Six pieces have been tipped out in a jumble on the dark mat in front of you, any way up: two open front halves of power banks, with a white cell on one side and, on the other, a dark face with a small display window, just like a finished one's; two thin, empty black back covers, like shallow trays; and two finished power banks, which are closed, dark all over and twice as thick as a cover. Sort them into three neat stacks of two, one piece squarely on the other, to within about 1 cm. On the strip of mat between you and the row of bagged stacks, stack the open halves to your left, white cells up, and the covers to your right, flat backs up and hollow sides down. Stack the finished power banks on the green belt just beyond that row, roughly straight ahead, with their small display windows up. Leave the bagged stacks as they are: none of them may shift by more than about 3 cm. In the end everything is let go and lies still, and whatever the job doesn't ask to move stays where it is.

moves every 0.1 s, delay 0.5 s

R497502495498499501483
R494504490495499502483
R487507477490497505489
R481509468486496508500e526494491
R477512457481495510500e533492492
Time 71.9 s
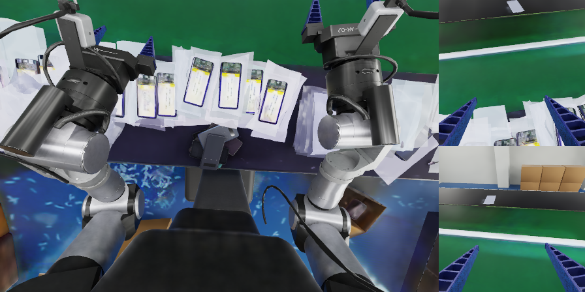C604 R564614305494526596600497507104e566610173 L450617287517559579598499480103e432612181

R471515451478493509500
R470515449478493511500
R471514449478494511500
R474515449477494511500e514495502
R472514450478493511500e515494503
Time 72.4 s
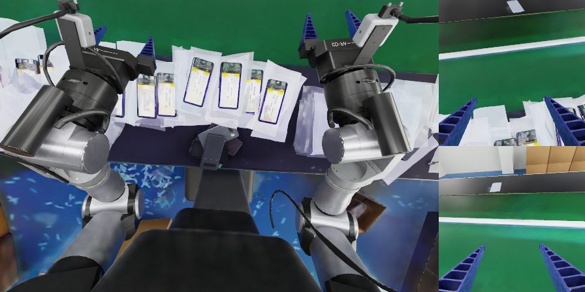C604 R558618294487542590599509510086e570609171 L450617287517559579598499480103e432612181

R474515450478494510500
R473515449477494511500
R472515450477494512500e513494500
R473516450477494511500e516493497
R474518448477494510500
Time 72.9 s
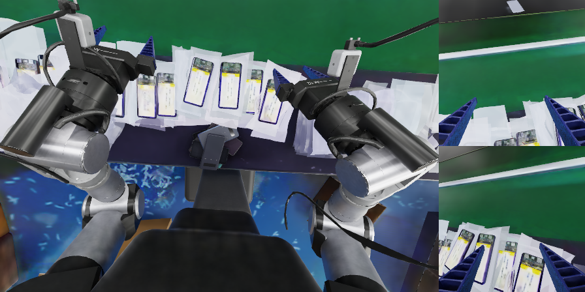C604 R542627267465570563593534513086e578607171 L450617287517559579598499480103e432612181

R472518447478494510500
R471518447483496508500e506497481
R471518447487497506500e510494473
R472517445492497504500
R471516446496498502500
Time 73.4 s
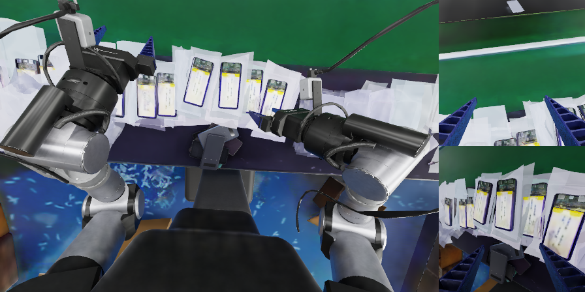C604 R528635240445579526583556504086e583605170 L450617287517559579598499480103e432612181

R473513452
R476510458e496491464
R483507472e499492476
R489505480
R495501492
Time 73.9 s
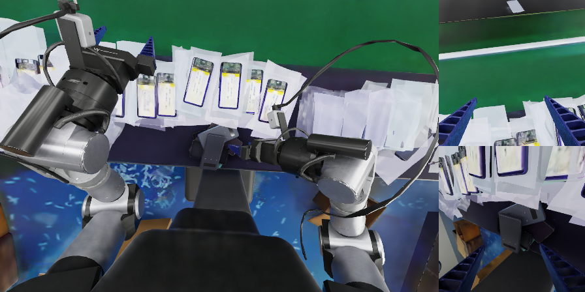C604 R514644214436576505576564494086e583604158 L450617287517559579598499480103e432612181

R497499496
R499499500
hold
hold
R497502502498501498500
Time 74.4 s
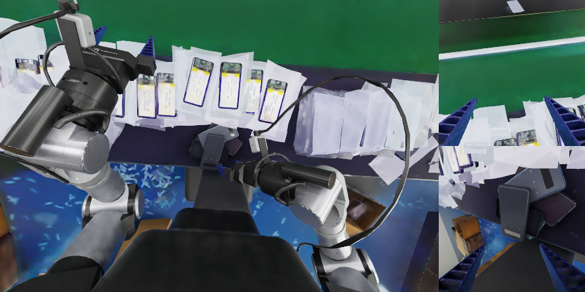C604 R506649199435576503576565494086e580601144 L450617287517559579598499480103e432612181

R494504504497501494500
R489507507495501488500
R485510509493502484500
R482510510493502483500e481516557
R483511510493502483500e481511561
R486512510494500483500
R487513509494501484500
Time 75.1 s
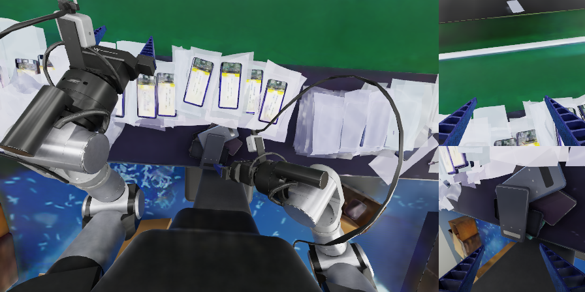C604 R504650200441581502580559490086e577604149 L450617287517559579598499480103e432612181

R491515506497501490500e491498532
R496517505501500495500
R500519502
R500519501502500499500e513496508
R501515500e517495512
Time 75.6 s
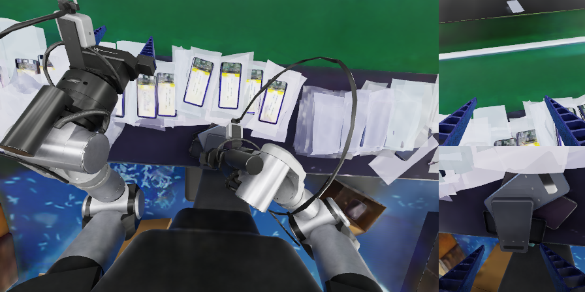C604 R496655204467594493593531479086e565610172 L450617287517559579598499480103e432612181

R502511500
R501505500501499499466
R501503500500499499466e504498505
R501501500500500500479e503498505
R501500501500500500489
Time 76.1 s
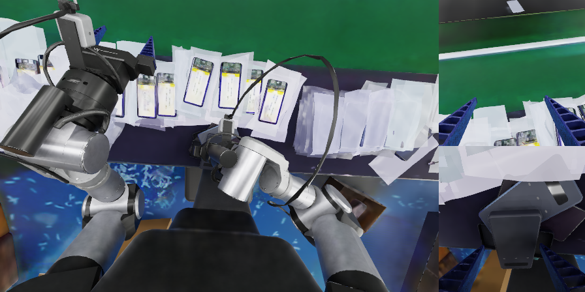C604 R494664206473596494594525478086e565610181 L450617287517559579598499480103e432612181

R501500500500500500489
R500500500500500500489
R500497500
R501493500499500500490
R501486500497500500490e507493519
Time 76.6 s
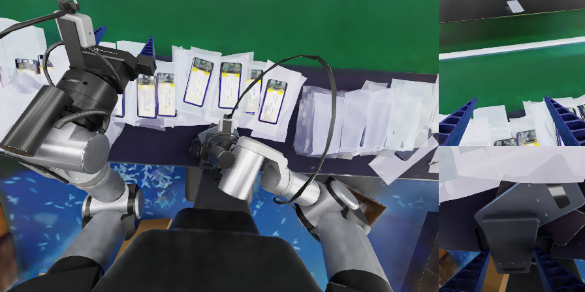C604 R494665206473596495595525480064e568608184 L450617287517559579598499480103e432612181

R500480502497500501490e508490526
R501474508
R500470509
R498475510e501489526
R497481508e505487527
R500491505
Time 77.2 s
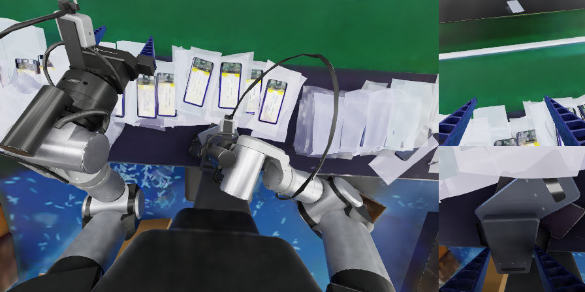C604 R495662206474596491595524478064e569607187 L450617287517559579598499480103e432612181

R499497502
hold
hold
hold
R500497504499501503490 L503501498498501497489
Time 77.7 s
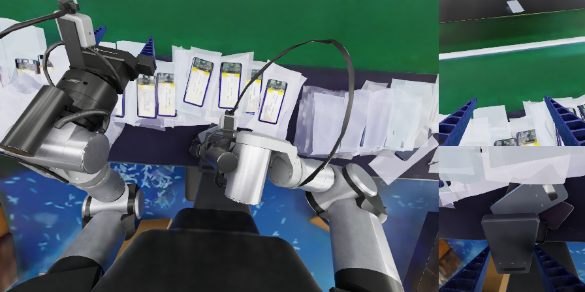C604 R495651209473596491595524479064e571603198 L450617287517559579598499480103e432612181

R501494508499501506490 L506501496496502495489
R503487519501502513490e532488499 L510502493491503489493e479494512
R503481526501503520490e542486492 L516504490487504484500e473492516
R507476536502504525490 L517505487484506481500
R507474539502505528490 L522505485482507478500
R510477544501507528490 L521505485482506477500e485493513
